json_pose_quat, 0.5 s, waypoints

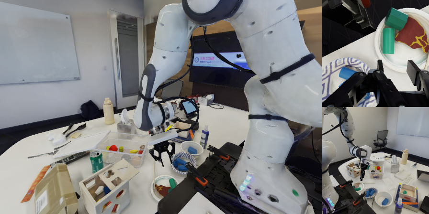R 330 103 123, -40 -6 -92, 48 84 -27, 41. Camera -20 493 610, 68 -65 -34, -68 -73 3
{"arm": {"position": [0.330, 0.103, 0.123], "rotation": [0.186, -0.273, -0.940, 0.088], "gripper": 0.041}}

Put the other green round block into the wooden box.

{"arm": {"position": [0.292, 0.097, 0.025], "rotation": [0.138, -0.267, -0.949, 0.097]}}
